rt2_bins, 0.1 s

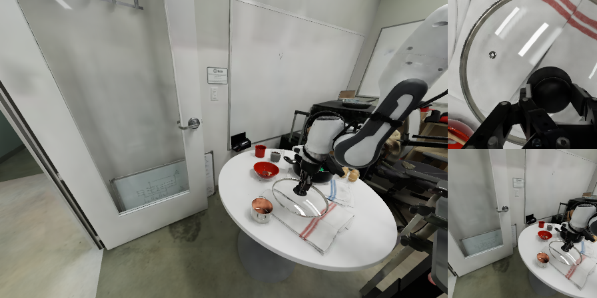R 542 129 111, 2 0 -100, -53 85 -1, 46. Camera 345 728 577, 72 -53 -45, -59 -81 1

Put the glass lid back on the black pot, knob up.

0 131 119 142 127 128 126 239
